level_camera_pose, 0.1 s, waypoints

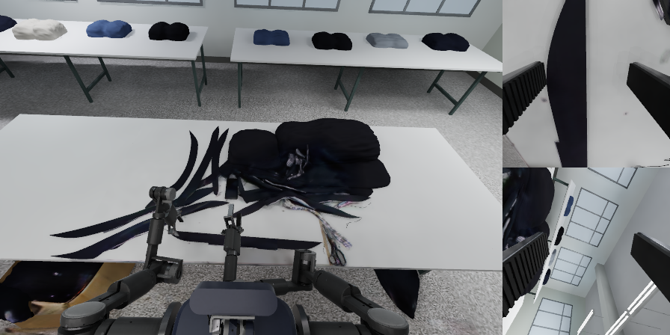R -42 876 540, 3 -4 100, -38 -92 -2, 75. L -360 1173 592, 14 99 -1, 8 0 100, 74. Camera 1211, 2 74 67, 100 -3 0
R490719385503496600462408498075 L410793398514599499508500600074

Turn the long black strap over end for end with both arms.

R490719385503496600462407498075 L410794398514599498508500600074
